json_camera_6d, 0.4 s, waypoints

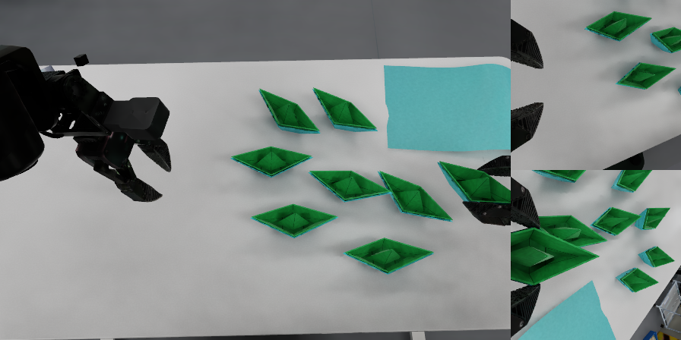R 388 32 819, -59 -3 80, 51 -79 35, 67. L -158 19 767, 38 46 80, -23 89 -40, 44. Camera 857, 0 -42 -91
{"right": {"position": [0.388, 0.032, 0.819], "rotation": [-0.622, -0.617, -0.483, 0.510, -0.787, 0.348], "gripper": 0.067}, "left": {"position": [-0.158, 0.019, 0.767], "rotation": [0.895, 0.026, -0.446, -0.228, 0.886, -0.405], "gripper": 0.044}}

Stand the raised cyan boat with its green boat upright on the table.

{"right": {"position": [0.405, 0.064, 0.880], "rotation": [-0.621, -0.633, -0.463, 0.523, -0.774, 0.357], "gripper": 0.064}, "left": {"position": [-0.158, 0.019, 0.768], "rotation": [0.894, 0.031, -0.447, -0.231, 0.886, -0.402], "gripper": 0.045}}
